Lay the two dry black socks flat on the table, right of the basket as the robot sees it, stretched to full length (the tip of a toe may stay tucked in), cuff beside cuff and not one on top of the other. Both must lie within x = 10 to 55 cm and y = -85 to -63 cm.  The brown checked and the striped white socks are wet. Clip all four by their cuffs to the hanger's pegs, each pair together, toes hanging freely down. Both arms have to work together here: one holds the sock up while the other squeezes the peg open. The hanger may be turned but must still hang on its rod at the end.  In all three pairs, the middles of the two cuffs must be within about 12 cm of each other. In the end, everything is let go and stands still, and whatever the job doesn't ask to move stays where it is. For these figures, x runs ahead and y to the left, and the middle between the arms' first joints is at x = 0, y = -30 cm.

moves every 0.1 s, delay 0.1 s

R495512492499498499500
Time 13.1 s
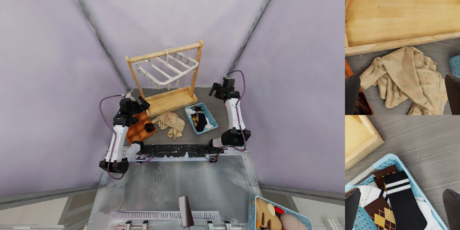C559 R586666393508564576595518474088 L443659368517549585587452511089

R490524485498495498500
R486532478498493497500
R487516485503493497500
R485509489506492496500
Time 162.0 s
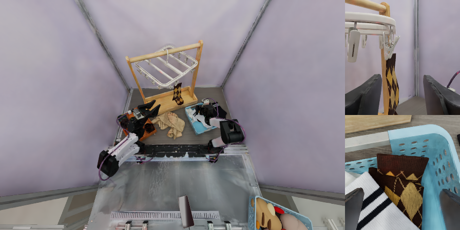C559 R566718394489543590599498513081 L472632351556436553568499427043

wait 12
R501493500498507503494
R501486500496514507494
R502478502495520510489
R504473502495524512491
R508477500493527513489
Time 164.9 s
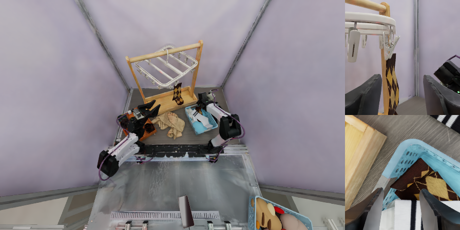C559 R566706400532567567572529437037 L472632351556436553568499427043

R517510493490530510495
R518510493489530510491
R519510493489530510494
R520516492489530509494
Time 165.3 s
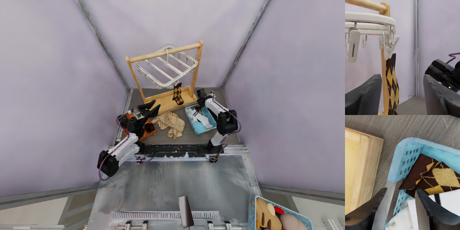C559 R566706402537577552549532419026 L472632351556436553568499427043

R518521491489529509500
R515525491489525508500
R513526491490521507500
R511522491492517506500
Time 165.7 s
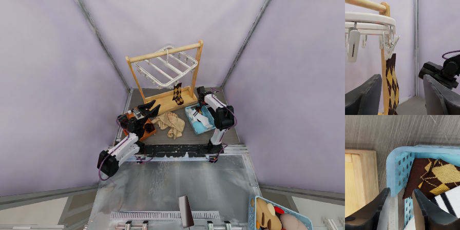C559 R569711403541583538527529408024 L472632351556436553568499427043

R509518492493514505500
R508513493495511504500
R507512494495508502500
R508513493496506501500
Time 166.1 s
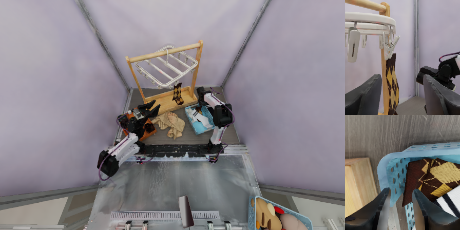C559 R569714403540586532517528405024 L472632351556436553568499427043

R508514494496505501500
R508515494496504500500
R508514494496504500500
R508513494496503500500
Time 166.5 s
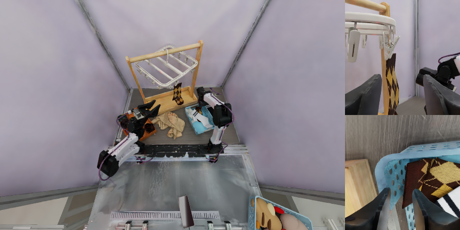C559 R569715403540586531516527405024 L472632351556436553568499427043

R508511494497503500500
R508509494497503500500
R508510494497503500500
R508510494497503500500
R507509494497503500500
R505509494497502500500
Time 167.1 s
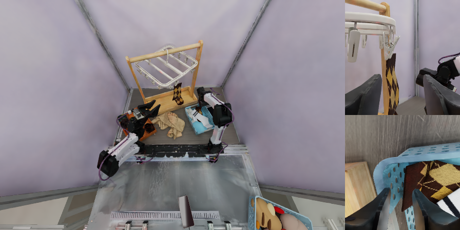C559 R570716403541586530513526405024 L472632351556436553568499427043

R502507495
R500503496
R500500498
hold
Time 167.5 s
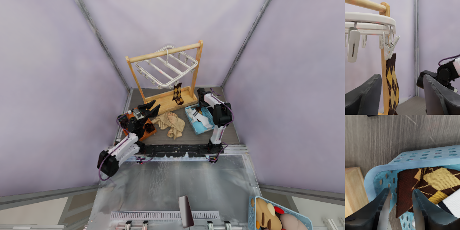C559 R571718402541587528513525404024 L472632351556436553568499427043

hold
R501502499
R501505500
R502508500
R502507502
R502508504
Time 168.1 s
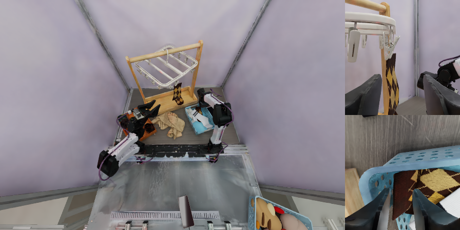C559 R571720401541587526512523404024 L472632351556436553568499427043

R501508504
R501508504
R501509503
R501508504
